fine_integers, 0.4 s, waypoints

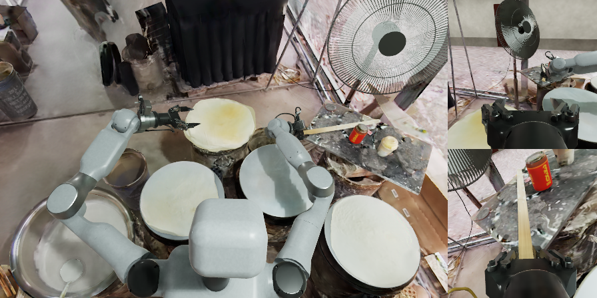R 769 -435 846, 42 -66 -63, -90 -22 -37, 26. L 649 126 1095, 40 -85 -34, -90 -43 0, 87. Camera -127 -36 2014, 55 3 -83, 4 -100 -1
76885,-43507,84574,19437,-18093,12343,2581,64945,12643,109527,18293,-11622,12842,8688

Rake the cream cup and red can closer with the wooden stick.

77094,-44512,83689,19442,-18002,12323,0,64958,12654,109529,18294,-11621,12835,8780
